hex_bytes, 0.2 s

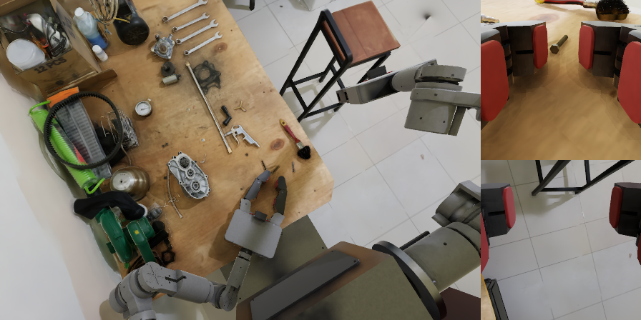R 397 829 389, 14 92 37, 94 -24 26, 106. L 134 1033 122, 37 26 89, 92 5 -40, 41. Camera 1056, 1 98 18, 100 -1 0

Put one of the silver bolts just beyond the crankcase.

80080080080080080000080F824809800800800897
